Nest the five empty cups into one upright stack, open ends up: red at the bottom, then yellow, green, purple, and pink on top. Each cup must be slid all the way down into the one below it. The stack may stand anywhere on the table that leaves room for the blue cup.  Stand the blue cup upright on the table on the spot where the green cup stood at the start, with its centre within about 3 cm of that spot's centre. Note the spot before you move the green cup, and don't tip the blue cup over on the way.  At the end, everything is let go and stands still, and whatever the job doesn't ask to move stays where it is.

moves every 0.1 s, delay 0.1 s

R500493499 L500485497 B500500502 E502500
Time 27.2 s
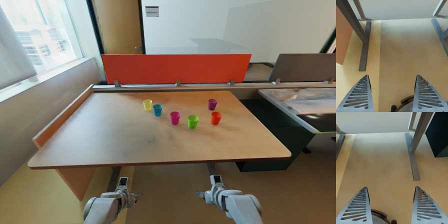C534 R559712350498586551600502502119e552608231 L448714347499587549600501501119e438608229 E500533

R500486497501498500500 L499471494501500500500
R499479493502496501500 L496453491503500500500
R499474490503495501500 L494441489504500500500
R498468489504493502500 L492434493505500500500
R497464488505491502500 L491433497505500500500
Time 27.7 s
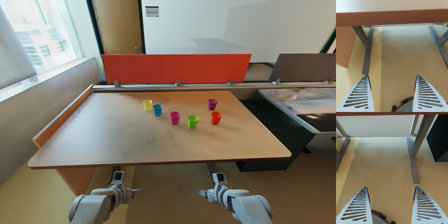C534 R559701349494584554600503507119e556608225 L446692345499584554600501501119e437607222 E500533

R499461488506490501495 L490433506506500500495
R500461488506490502495 L490434512507500499495
R500461489507489502495 L488437523511500499495
R501477494505493501500 L493462517505500500500
R499476493505492501500 L493463520503500500500e441484521
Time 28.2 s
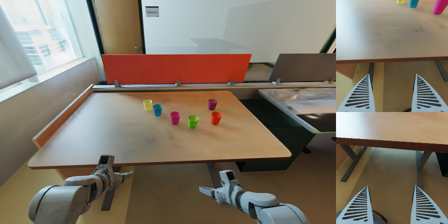C534 R557682345481577561597505525112e569605212 L441661350499576564600500501111e432605220 E500533

R497465493507489502500 L487454536505500501500e431480537
R498459493508487502500 L478439553508500502500e434480551
R496459492508487502493 L474435571510500502494e443480561
R495459492508487502493 L473436583512499502494e452479566
R494460492508487503495 L474451586512499502495e464478561
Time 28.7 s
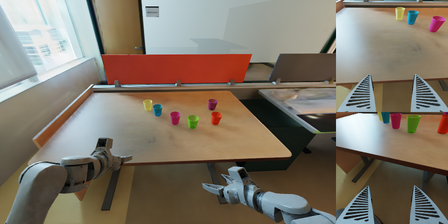C534 R556661342463566565589504546105e582599205 L436641373500569572600499501104e414599236 E500533

R495460493508488503500 L482470577510499501500
R494459495507489502500 L486481573508499501500
R493459496506490502500 L487484573508499501500e489480549
R492463498505492501500 L487487574507499501500e493479549
R492467499504494501500 L485488574507499501500
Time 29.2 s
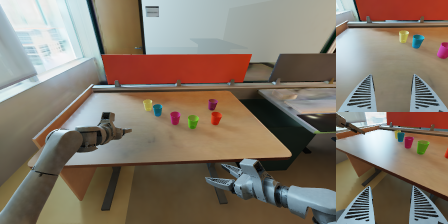C534 R553643340450557565580502560103e590595202 L432635406500560580600500501102e406591259 E500533

R492475502503496501500 L488488562505499500500
R493484505501497500500 L489490550504499500500
R496490505 L494492529
R500494504 L497493511
R501498501 L499496503
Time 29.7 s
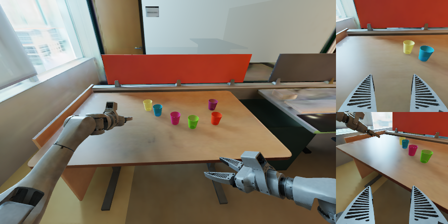C534 R550634341446555564576500565103e593595205 L428632428499555584600500501102e407584276 E500533

R500498501 L499498501
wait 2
B505498500
B509496500
B514494500
B517492500
B519491500
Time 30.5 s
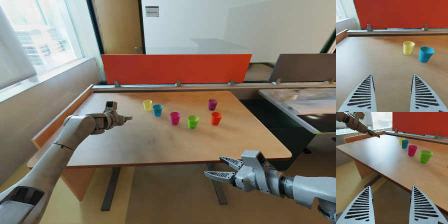C534 R550633342446555564576500565103e593595205 L428632429499555584600500501102e407584277 E500533

B520491500
B520491500
B520491500
B520491500
B520491500
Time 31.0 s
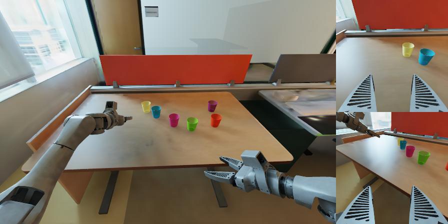C534 R548634342446555564576500565103e590596205 L425632429499555584600500501102e404585276 E500533

B520490500
B520490500
B520490500
B520490500
B520491500
